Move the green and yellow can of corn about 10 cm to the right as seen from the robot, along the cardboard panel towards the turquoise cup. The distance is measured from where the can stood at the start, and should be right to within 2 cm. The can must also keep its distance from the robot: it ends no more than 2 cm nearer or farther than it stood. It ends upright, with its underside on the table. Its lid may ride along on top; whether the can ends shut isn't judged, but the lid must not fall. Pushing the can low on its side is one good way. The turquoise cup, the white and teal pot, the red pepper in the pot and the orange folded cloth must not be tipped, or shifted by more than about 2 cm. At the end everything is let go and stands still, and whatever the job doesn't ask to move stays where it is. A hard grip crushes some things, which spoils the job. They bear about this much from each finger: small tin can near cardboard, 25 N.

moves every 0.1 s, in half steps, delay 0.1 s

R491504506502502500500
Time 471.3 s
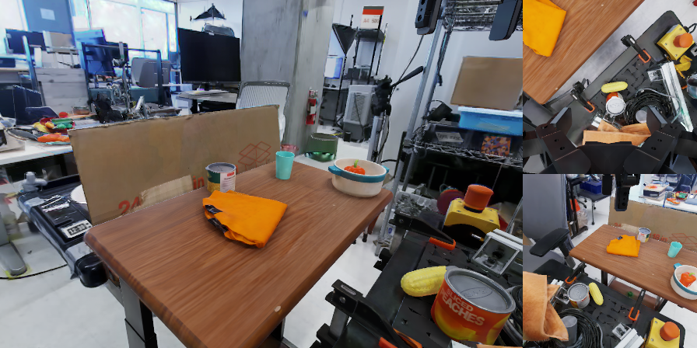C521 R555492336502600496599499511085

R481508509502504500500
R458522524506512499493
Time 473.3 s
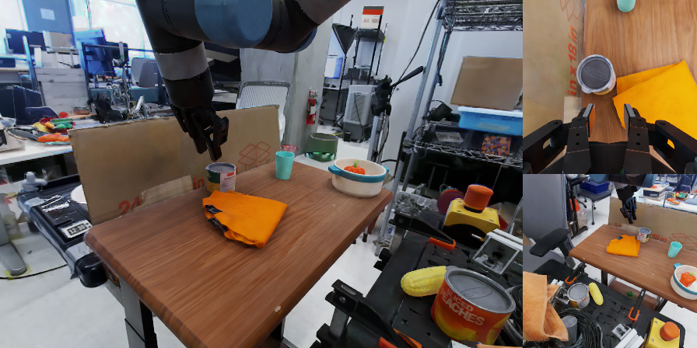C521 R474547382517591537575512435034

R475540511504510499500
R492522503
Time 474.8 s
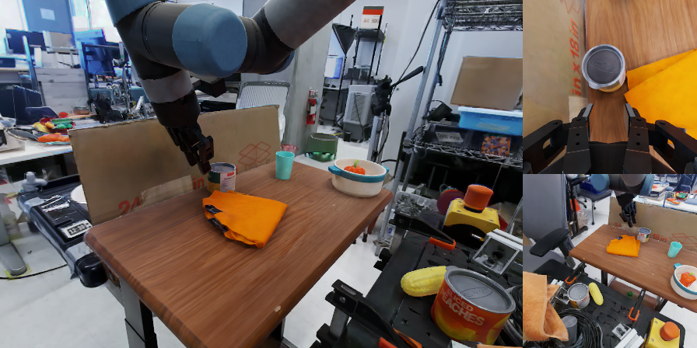C521 R471553383519591538572513432034

R496534513
R495546519
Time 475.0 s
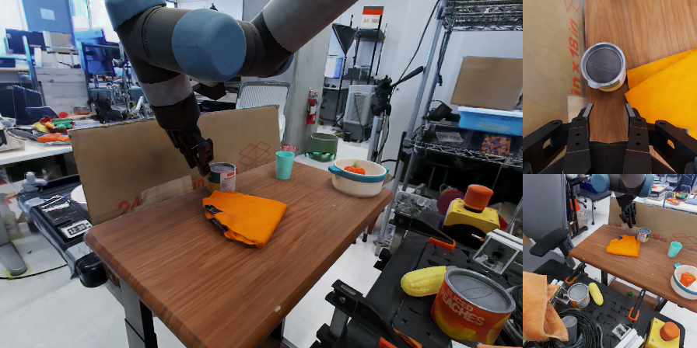C521 R470555384519591538572513432034

R499550527
R505544528
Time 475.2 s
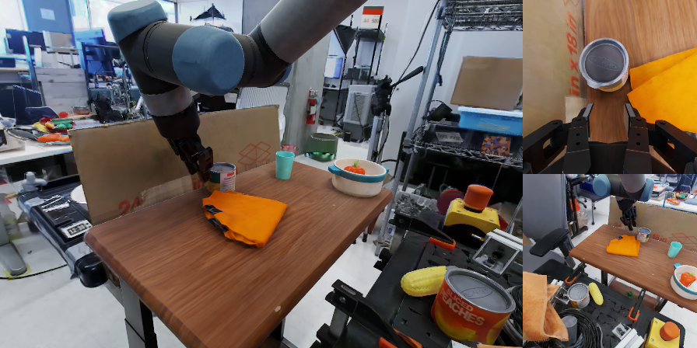C521 R470560386519591538572513432034

R514526530
R519514529
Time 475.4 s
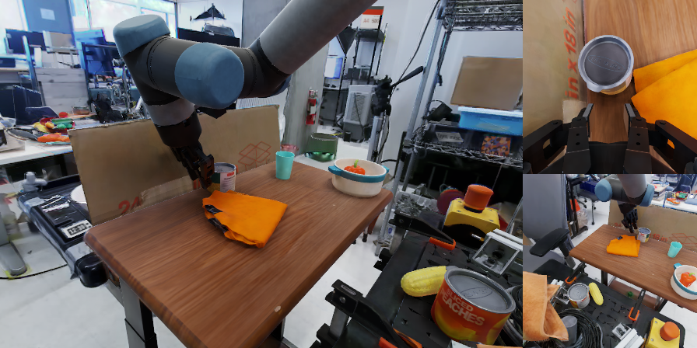C521 R471564388519590538572513432034

R524502530
R526500530
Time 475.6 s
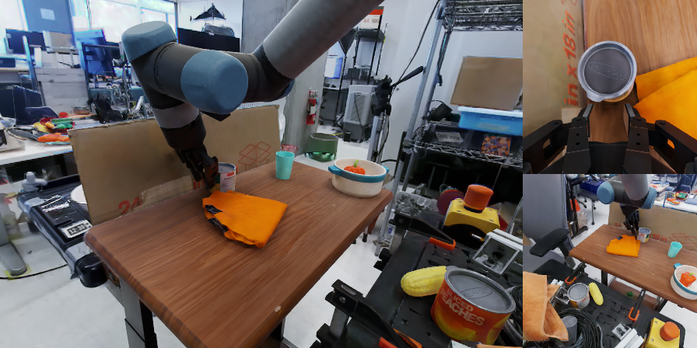C521 R473564391519590538572513432034

R530498533
R533496535
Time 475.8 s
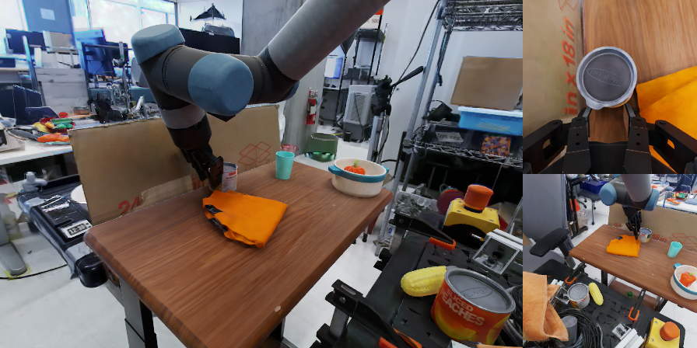C521 R476565393520591538572513432034

R538494540
R538492544
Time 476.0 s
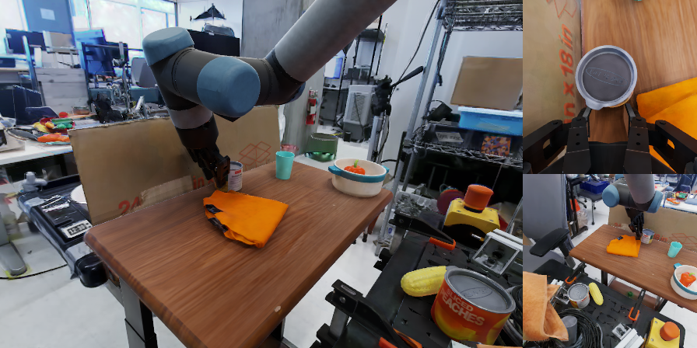C521 R479565396520591538572513432034

R541490547
R539488548
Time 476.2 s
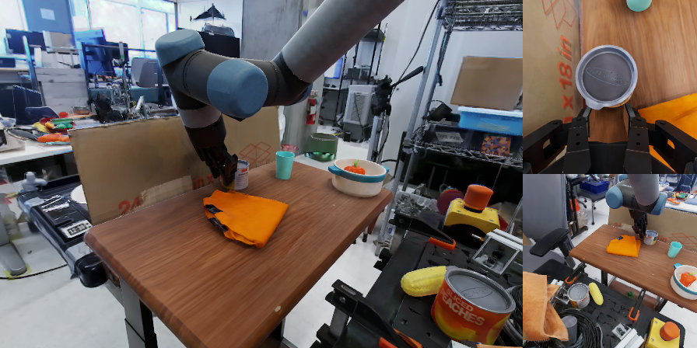C521 R483565400520591538572513432034

R539488546
R538490544
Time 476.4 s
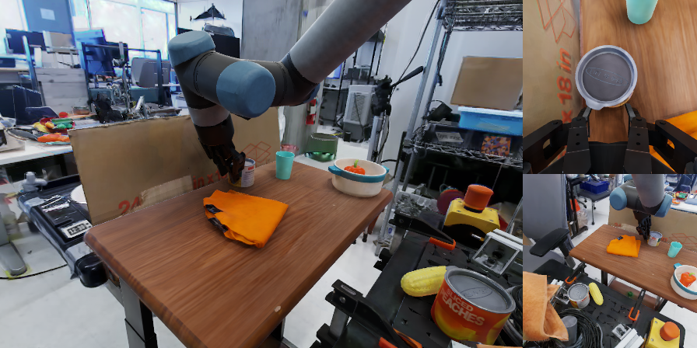C521 R486565404520591537572513432034

R530490533
R521490525
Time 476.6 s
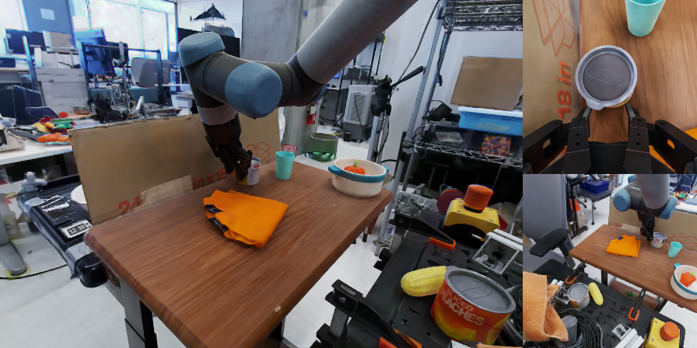C521 R489565408520591537572513432034

R508488513
R504490509
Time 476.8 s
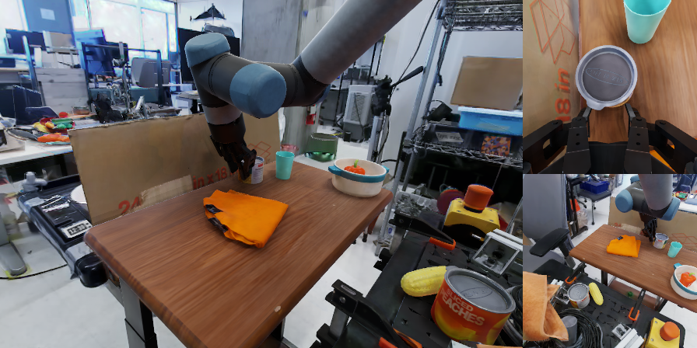C521 R490565409520591537572513432034

R501490504
R501490504
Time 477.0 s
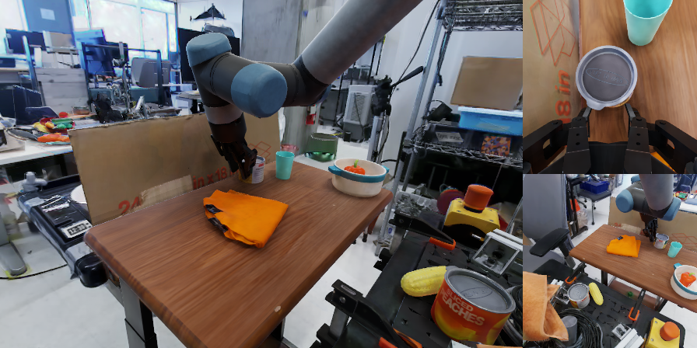C521 R490565409520591537572513432034

R501490504
R501490504
R500492502
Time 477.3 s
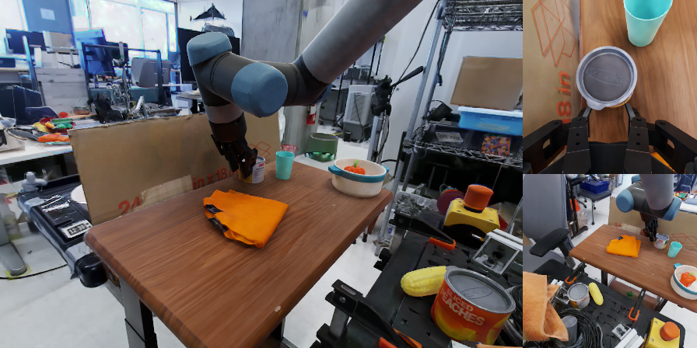C521 R491564409519591538572513432034

R500496500
hold
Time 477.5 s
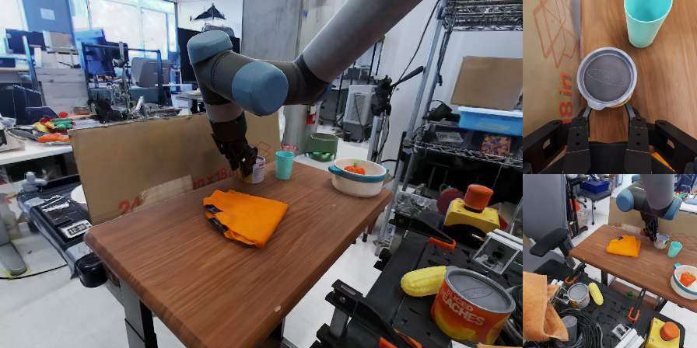C521 R491564409519591538572513432034

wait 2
R495496495
R488492490
R478472478500500500525
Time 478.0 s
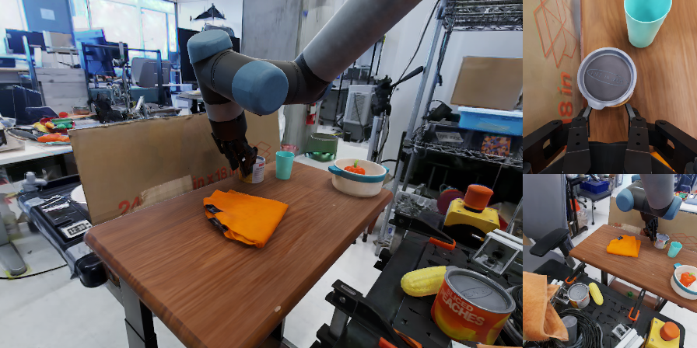C521 R490563408519591538572513432034

R470452471500500500525
R473434472502500500540
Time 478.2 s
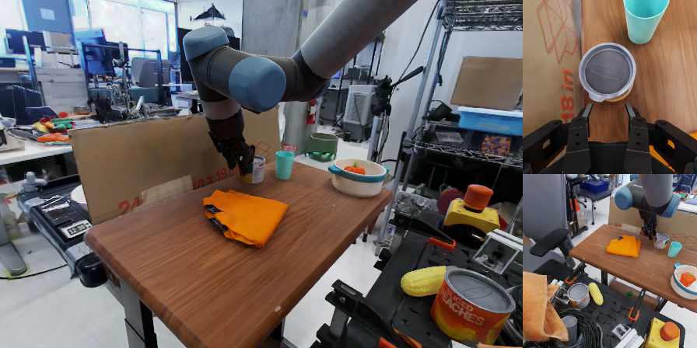C521 R488560406519591537572513432047

R478428480502500500533
R486442488502500500525
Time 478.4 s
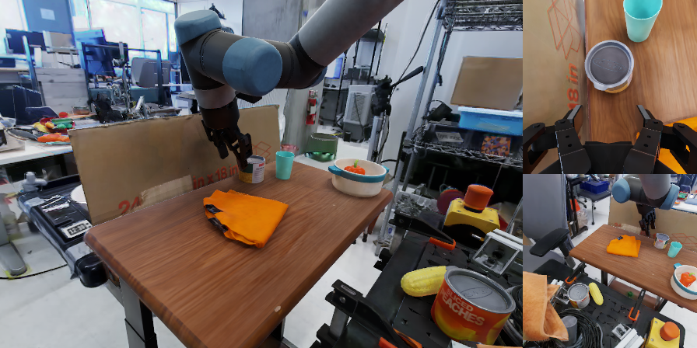C521 R486554404520590538572513432072

R488458492500500502513
R493482497500500502505
